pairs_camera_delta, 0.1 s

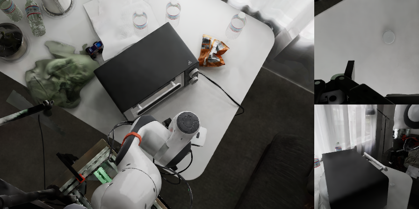R 64 137 1344, -7 25 97, -53 -83 18, 87. Camera 1488, 0 -19 -98

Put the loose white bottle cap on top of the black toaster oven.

position x=-20 y=+1 z=+66 rotation rx=+0.4 ry=-0.6 rz=+1.2
